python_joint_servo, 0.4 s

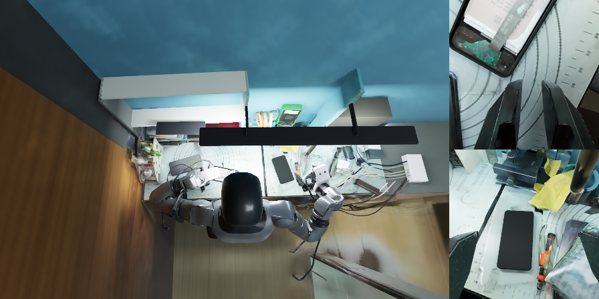R joints 14 -37 -69 -47 15 77 82, 163 -278 190, 74 32 -59, 35 -93 -6, 82. L joints -32 72 -29 -54 -47 86 -24, 151 137 52, 4 -24 -97, -95 -31 4, 16. Camera -12 49 1082, 30 0 -96, -2 -100 -1
right.servo_j([0.243, -0.640, -1.209, -0.827, 0.264, 1.337, 1.431])
right.gripper.move(0.082)
left.servo_j([-0.567, 1.260, -0.509, -0.946, -0.815, 1.506, -0.419])
left.gripper.move(0.016)

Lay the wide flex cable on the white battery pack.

left.servo_j([0.072, 1.495, 0.041, -0.903, -1.059, 1.185, -0.215])
left.gripper.move(0.017)
